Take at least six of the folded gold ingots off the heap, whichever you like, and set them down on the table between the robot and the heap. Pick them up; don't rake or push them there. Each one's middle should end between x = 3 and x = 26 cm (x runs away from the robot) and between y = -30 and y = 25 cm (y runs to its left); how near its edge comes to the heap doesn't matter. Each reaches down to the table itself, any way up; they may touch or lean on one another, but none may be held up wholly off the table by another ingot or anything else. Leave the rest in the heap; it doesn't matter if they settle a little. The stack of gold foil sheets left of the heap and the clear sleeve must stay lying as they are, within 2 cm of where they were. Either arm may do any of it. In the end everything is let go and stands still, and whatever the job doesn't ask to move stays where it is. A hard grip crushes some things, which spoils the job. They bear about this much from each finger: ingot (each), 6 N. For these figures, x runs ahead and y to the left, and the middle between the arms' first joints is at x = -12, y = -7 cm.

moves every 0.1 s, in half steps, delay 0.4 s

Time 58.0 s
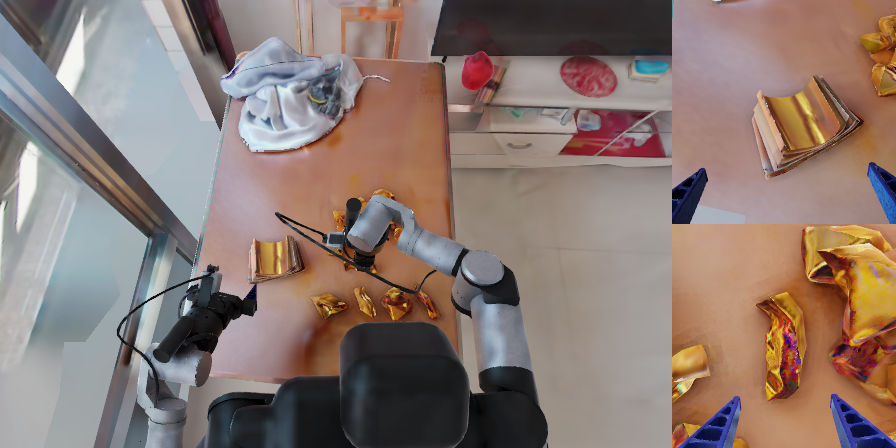C567 R516798351490599504517498599059e567711308 L434764328522558579597498475103e415737211

R499532498
R500526500
R502522499
R500516500
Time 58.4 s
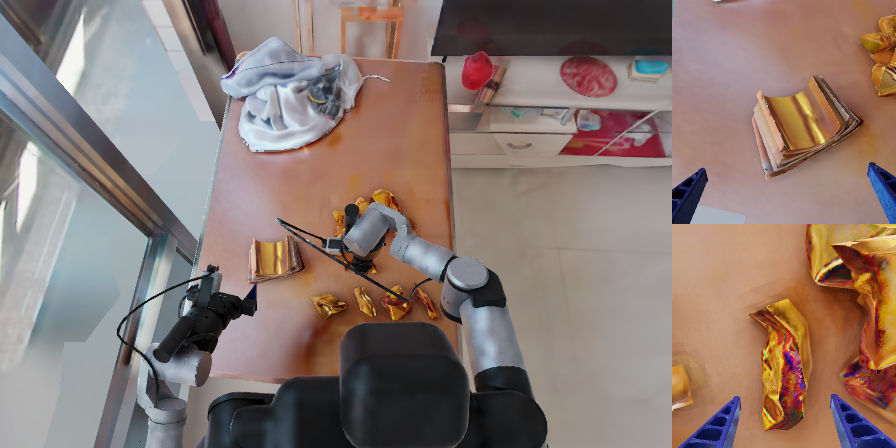C567 R515808351491600503517498599059e561715306 L434764328522558579597498475103e415737211

R502510499
R500510500
R500514500
R499514498
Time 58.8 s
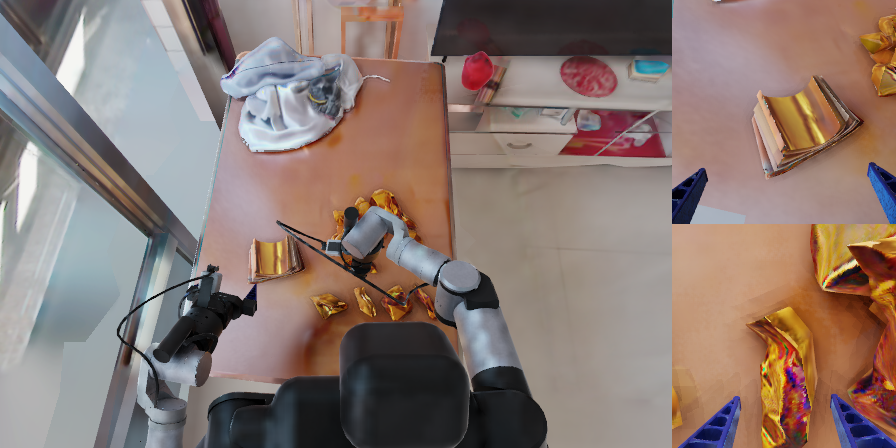C567 R515812351491600503517498598059e559718304 L434764328522558579597498475103e415737211

R499514498
R500510500
R502506499499500498481
R502502499500500500481
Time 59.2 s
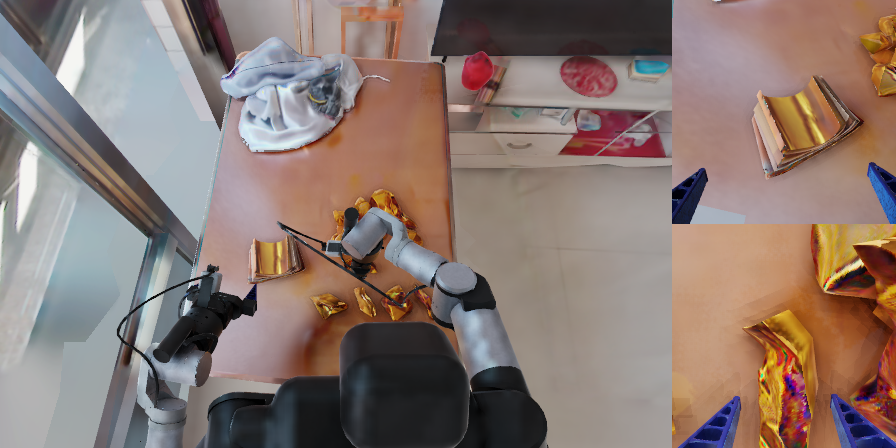C567 R515814351491600503517498598059e557718304 L434764328522558579597498475103e415737211

R499500498500500500490
hold
hold
hold
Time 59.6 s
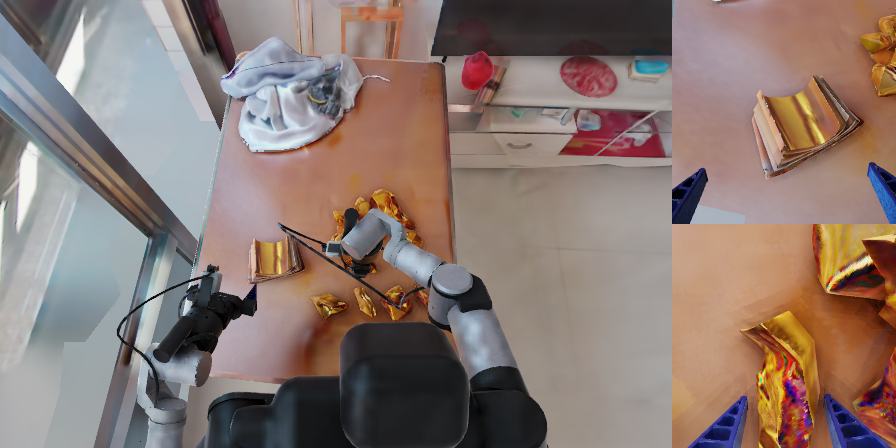C567 R515816351492600503517498598046e555719303 L434764328522558579597498475103e415737211

hold
hold
hold
hold
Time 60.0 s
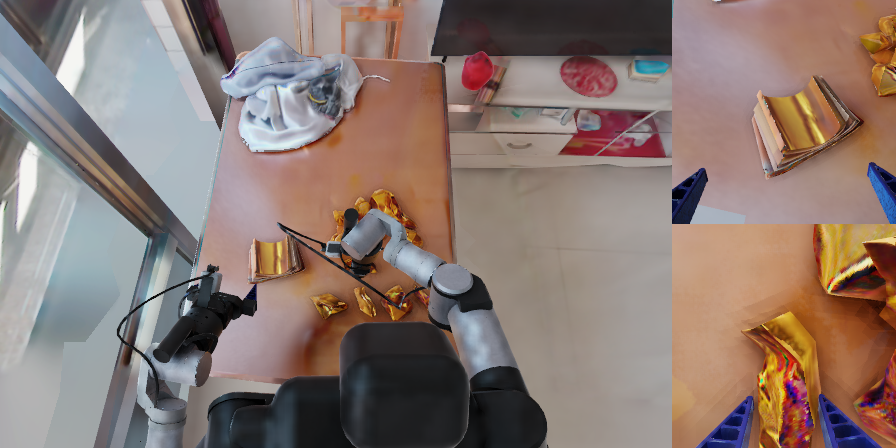C567 R515816351492600503517498598042e556719303 L434764328522558579597498475103e415737211

R501486497
R501472497
R499448494
R493428486
R487416479
R482414473
R487448484
R492482497
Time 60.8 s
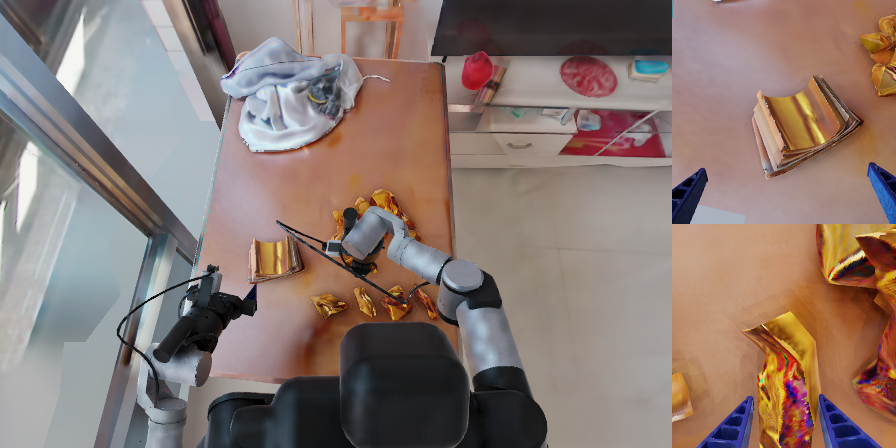C567 R515809349492600503518499598042e561716305 L434764328522558579597498475103e415737211

hold
hold
hold
hold
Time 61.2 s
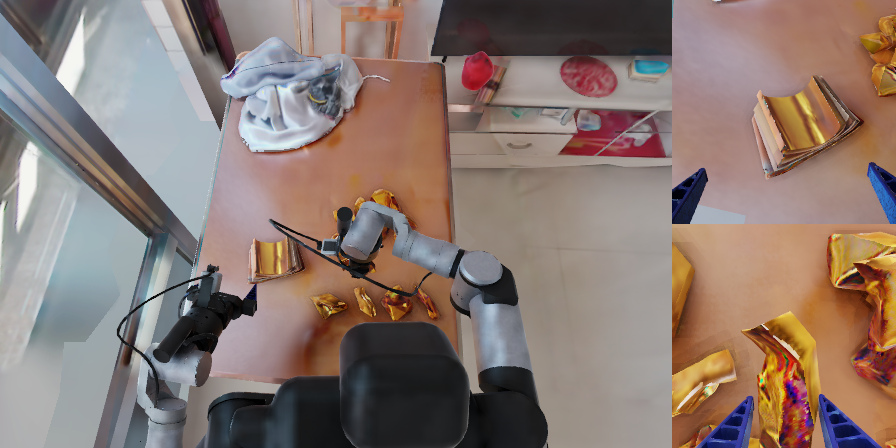C567 R513796345492600503517498599042e567710308 L434764328522558579597498475103e415737211

R491500478
R480500456
R471502438
R470500435
R470500435
R469500433
R469502433
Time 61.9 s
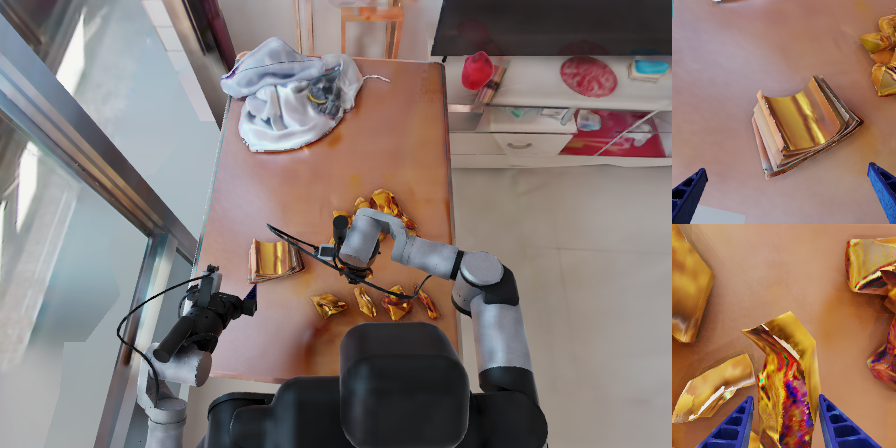C567 R510796340492600503518498598042e567711308 L434764328522558579597498475103e415737211

R469502433
R470502435e484522490
R469500433e481524489
R468500431
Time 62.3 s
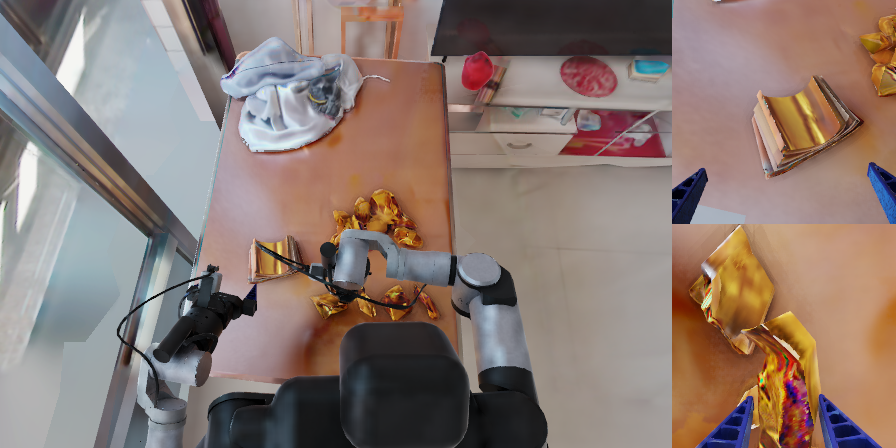C567 R504795327492600503518498598042e566713307 L434764328522558579597498475103e415737211

R467504434
R470512435
R472514436
R481536453
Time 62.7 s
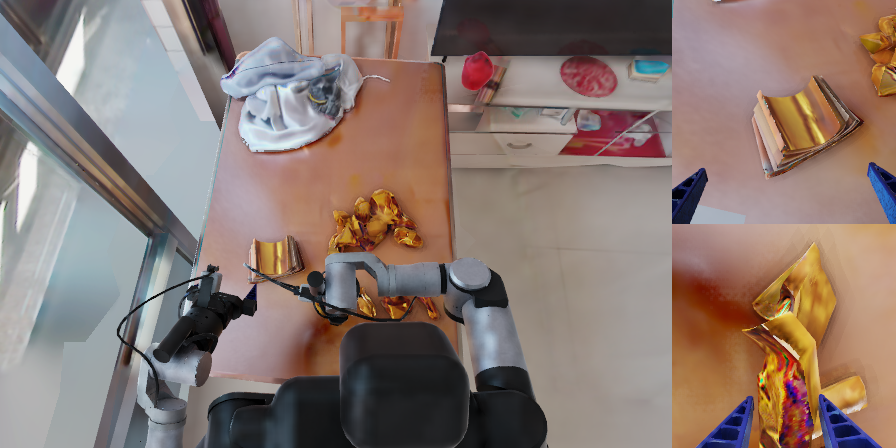C567 R498796313492600503518498598042e563716305 L434764328522558579597498475103e415737211

R487552470
R496552482
R496528488
R498524496
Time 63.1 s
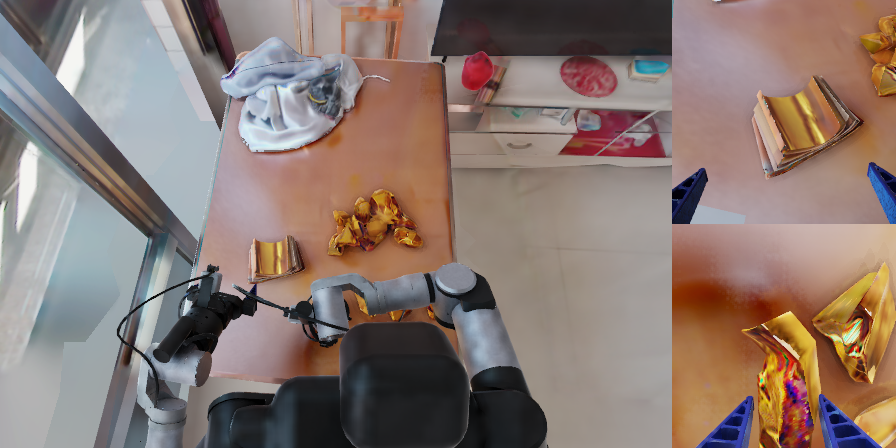C567 R492798301491600503517498598042e557719303 L434764328522558579597498475103e415737211

R498526501
R502528499e496502497
R499522498e496500500
R500518500
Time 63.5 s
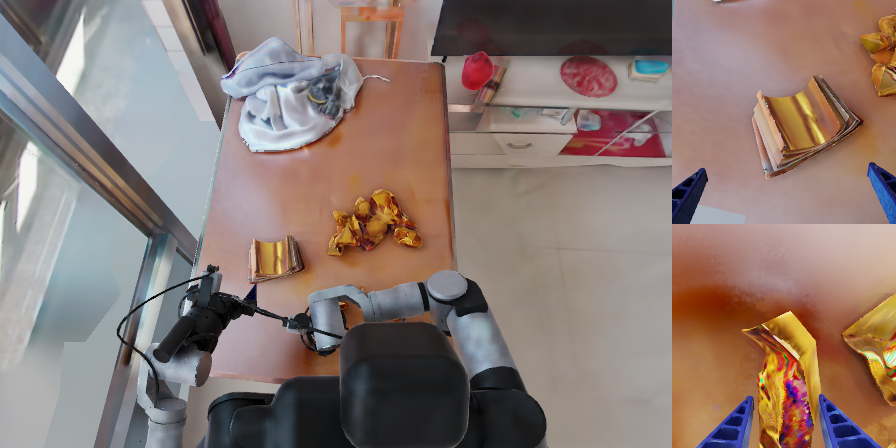C567 R491806298492600503517498598042e555723301 L434764328522558579597498475103e415737211

R500514500
R499514498
R497514499
R499514498
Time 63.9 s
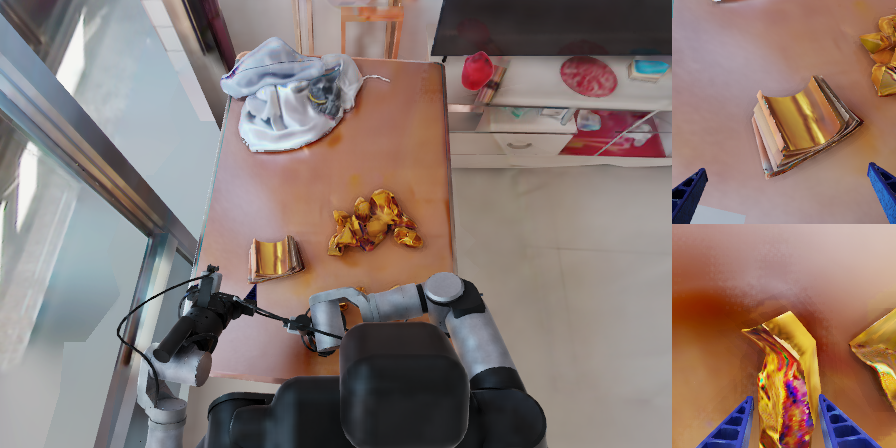C567 R491811298492600503517498598042e555724300 L434764328522558579597498475103e415737211

R499512498
R499506498
hold
hold
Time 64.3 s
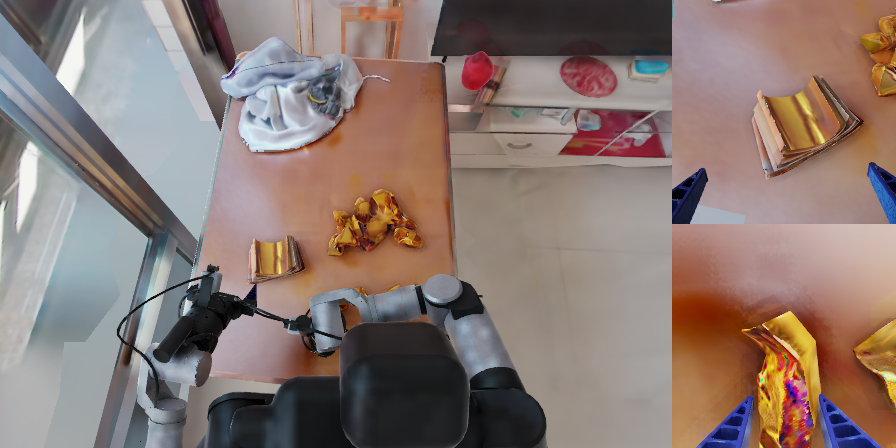C567 R491814298492600503517498598042e554725300 L434764328522558579597498475103e415737211

hold
R499502498500500500513
R500502500500500500513
R500500500500500500508
hold
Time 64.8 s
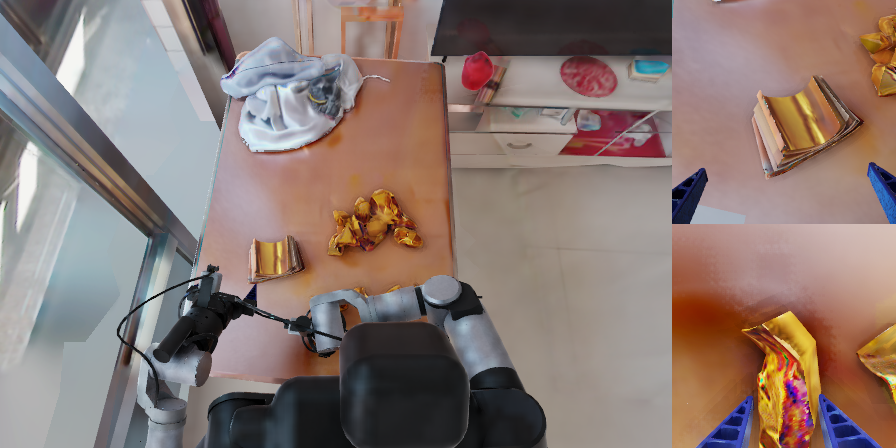C567 R491815298492600503517498598042e554726299 L434764328522558579597498475103e415737211

hold
hold
R502478499
R504456498
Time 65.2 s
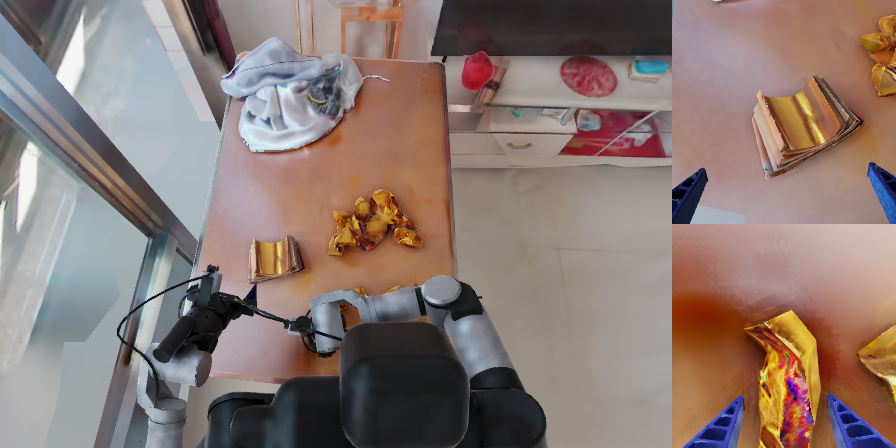C567 R491815298492600503517498598054e554726299 L434764328522558579597498475103e415737211

R509428509
R518412518
R526412534501500502516
R532418542501498502516
R538418548503500501509
R538418548
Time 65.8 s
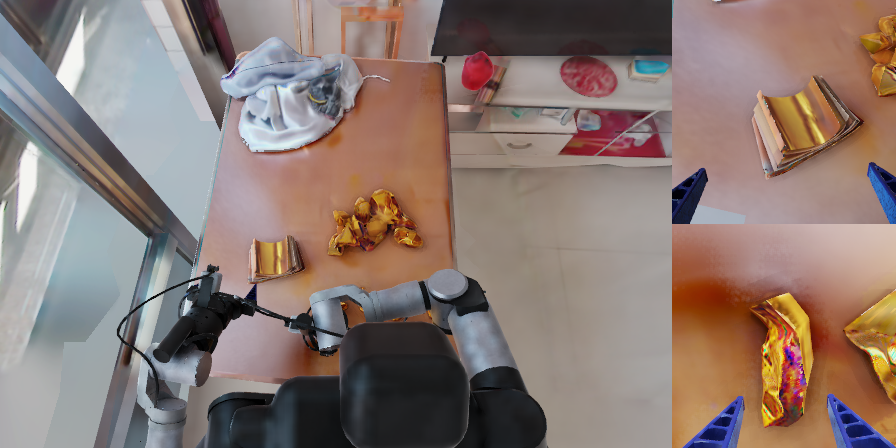C567 R493805298492600503517499598054e557721302 L434764328522558579597498475103e415737211

R538420548
R538420548
R521452528
R503484510
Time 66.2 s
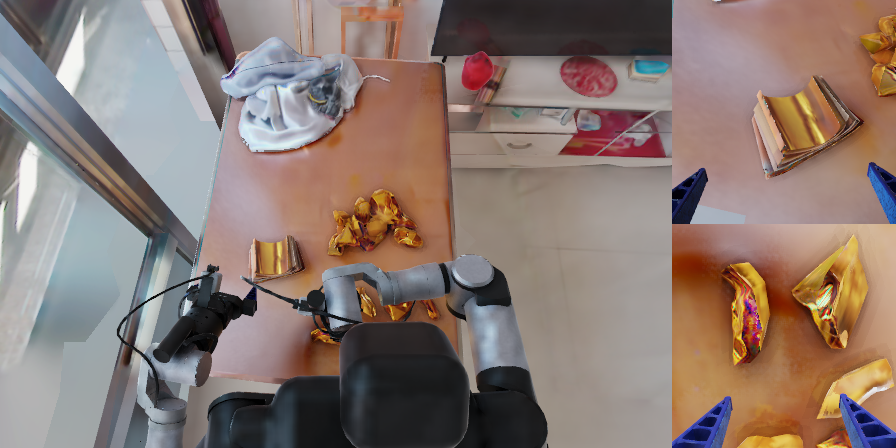C567 R500788307492600503517498598070e565712307 L434764328522558579597498475103e415737211

hold
hold
hold
hold
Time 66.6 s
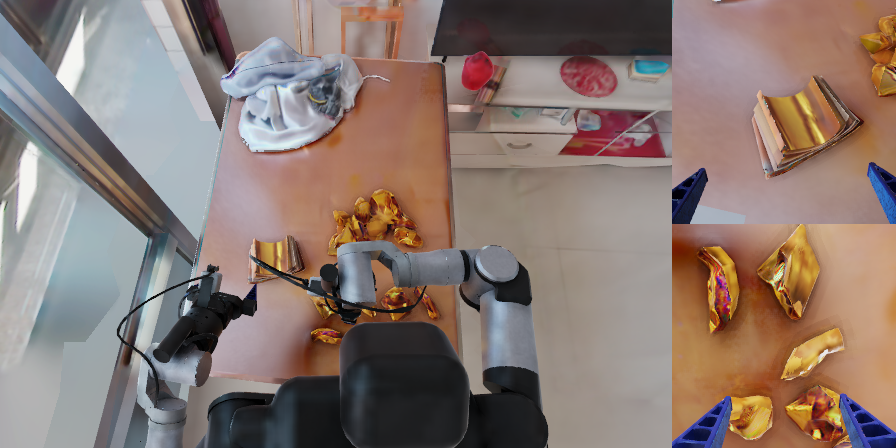C567 R506776314492600504518498598070e572705309 L434764328522558579597498475103e415737211

hold
hold
hold
hold
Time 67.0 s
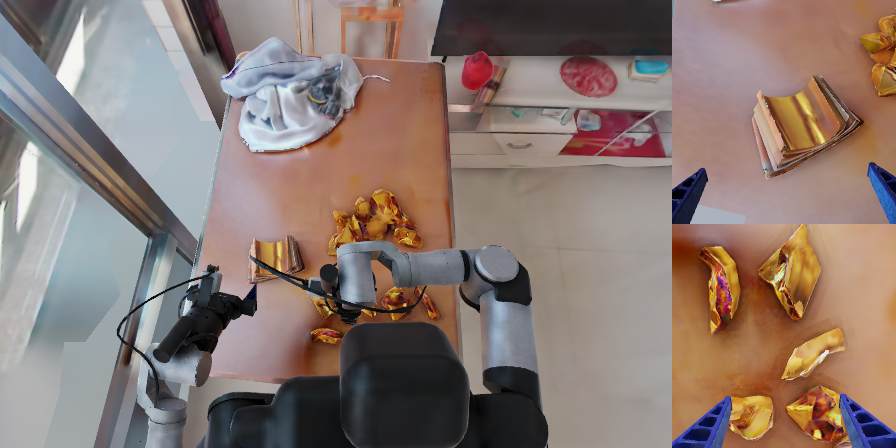C567 R506776314492600504518498598070e571705309 L434764328522558579597498475103e415737211

hold
hold
hold
hold
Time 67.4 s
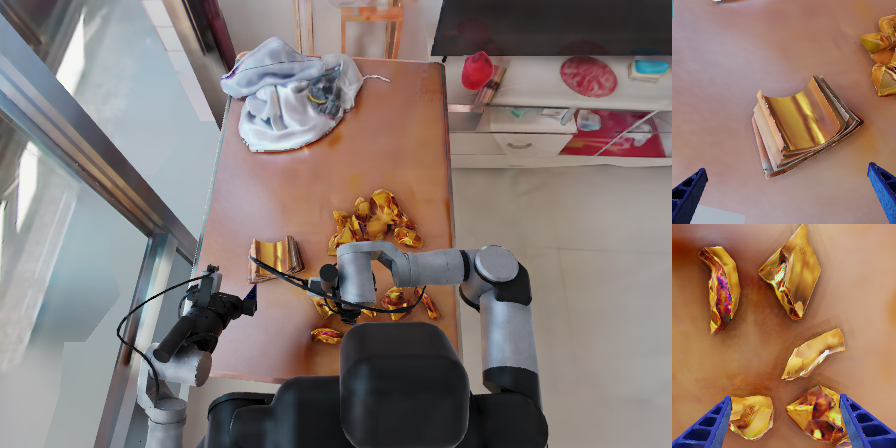C567 R506776314492600504517498598070e571705309 L434764328522558579597498475103e415737211

hold
hold
hold
hold
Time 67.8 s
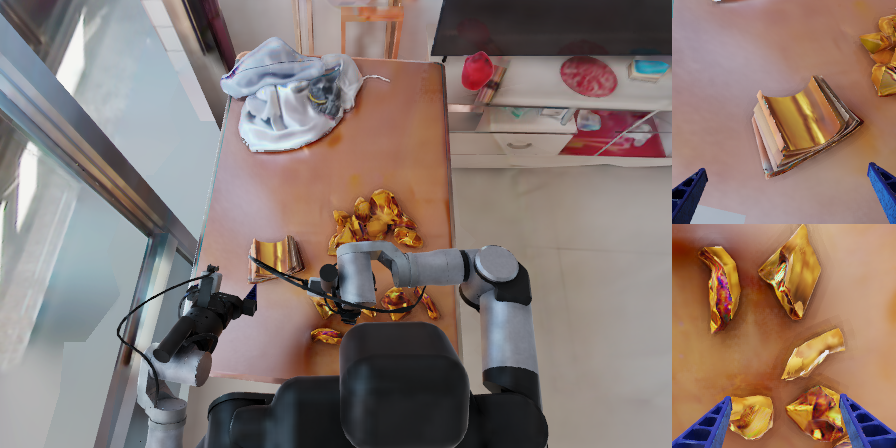C567 R506776314492600504517498598070e571705309 L434764328522558579597498475103e415737211

done
